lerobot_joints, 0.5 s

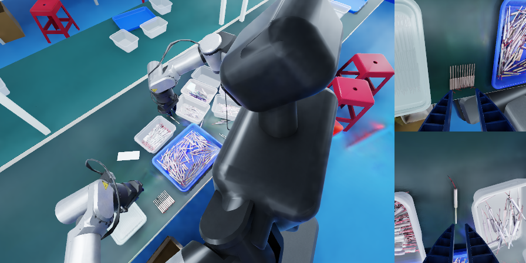R joints -79 -39 87 -55 91 -73 141, 446 -225 77, -5 -15 -99, -27 -95 15, 14. L joints -54 75 -59 -103 -83 -68 -114, 335 213 151, -6 -32 -94, -20 -92 33, 29. Camera 62 257 917, 22 -45 -86, -90 -44 0
{"right_j1.pos": -79.4, "right_j2.pos": -38.9, "right_j3.pos": 87.1, "right_j4.pos": -54.9, "right_j5.pos": 90.6, "right_j6.pos": -72.6, "right_j7.pos": 141.0, "right_grip.pos": 13, "left_j1.pos": -53.9, "left_j2.pos": 74.8, "left_j3.pos": -58.9, "left_j4.pos": -103.4, "left_j5.pos": -83.2, "left_j6.pos": -67.5, "left_j7.pos": -113.7, "left_grip.pos": 29}

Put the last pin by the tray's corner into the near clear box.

{"right_j1.pos": -77.9, "right_j2.pos": -33.5, "right_j3.pos": 87.1, "right_j4.pos": -45.7, "right_j5.pos": 90.3, "right_j6.pos": -71.2, "right_j7.pos": 138.3, "right_grip.pos": 13, "left_j1.pos": -53.9, "left_j2.pos": 74.8, "left_j3.pos": -58.9, "left_j4.pos": -103.4, "left_j5.pos": -83.2, "left_j6.pos": -67.5, "left_j7.pos": -113.7, "left_grip.pos": 29}
